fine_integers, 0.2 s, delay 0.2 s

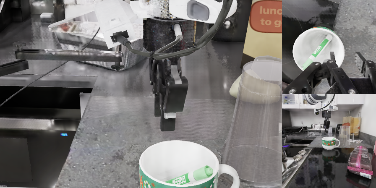R 555 184 141, -2 0 -100, -9 100 1, 43. Camera 462 -415 475, 8 90 -44, 100 -9 0
55516,18351,14110,1440,-31137,-88,4276

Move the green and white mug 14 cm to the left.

56782,18642,12359,1315,-31325,43,4302
